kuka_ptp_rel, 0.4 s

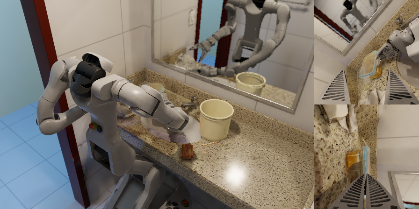R joints -42 -14 -76 -51 -47 16 -20, 621 222 68, 50 85 -14, 7 12 99, 1. L joints 125 11 12 -149 54 42 -13, 472 254 160, 93 13 -33, -16 -67 -72, 119. Camera -623 -839 1087, 63 53 -56, 64 -77 0

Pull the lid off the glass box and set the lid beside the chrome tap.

R: GRIP(0.0)
L: PTP_REL {A1 -5.41, A2 -2.50, A3 0.90, A4 4.85, A5 11.05, A6 -0.80, A7 -7.78}
